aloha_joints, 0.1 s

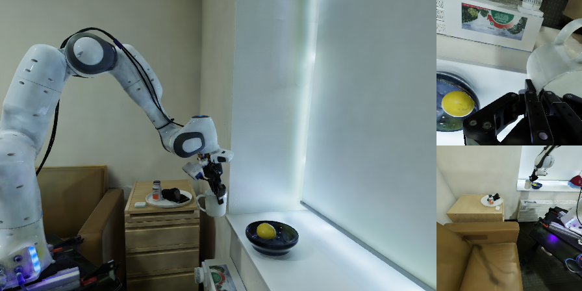R joints -25 22 2 -123 0 159 4, 588 -247 203, 24 -8 -97, 48 88 5, 7. Camera -197 -860 564, 78 62 -14, 62 -78 1
[-0.441, 0.378, 0.038, -2.141, 0.004, 2.783, 0.064, 0.08]

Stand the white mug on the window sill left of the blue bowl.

[-0.458, 0.502, 0.037, -1.958, 0.006, 2.718, 0.043, 0.00]
